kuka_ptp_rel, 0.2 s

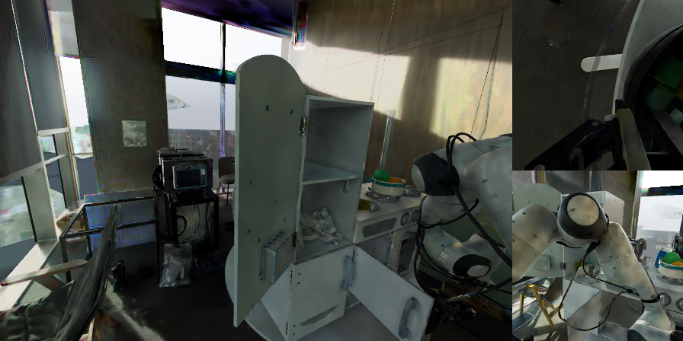R joints -20 43 -32 -125 69 147 -43, 293 -414 85, 15 7 -99, 90 39 17, 17. Camera 47 490 759, 87 -43 -23, -44 -90 3

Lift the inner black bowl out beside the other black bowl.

PTP_REL {A1 -0.03, A2 0.09, A3 -0.03, A4 0.03, A5 0.13, A6 -0.05, A7 -0.15}
GRIP(15.8)
